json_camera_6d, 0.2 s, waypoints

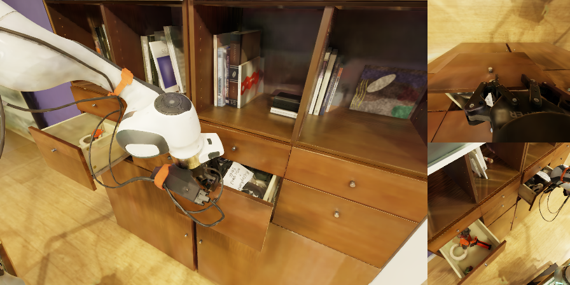R -46 141 665, 10 64 76, -88 -30 37, 67. Camera 320, 2 -85 -53
{"arm": {"position": [-0.046, 0.141, 0.665], "rotation": [-0.465, 0.710, -0.529, -0.879, -0.300, 0.370], "gripper": 0.067}}

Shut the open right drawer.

{"arm": {"position": [-0.001, 0.108, 0.715], "rotation": [-0.442, 0.755, -0.484, -0.881, -0.264, 0.392], "gripper": 0.067}}
